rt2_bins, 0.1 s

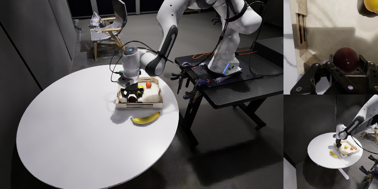R 670 83 45, 2 -1 -100, -98 21 -2, 54. Camera 774 725 701, -18 -71 -68, -97 25 0

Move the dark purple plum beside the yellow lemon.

0 128 128 128 128 128 128 212
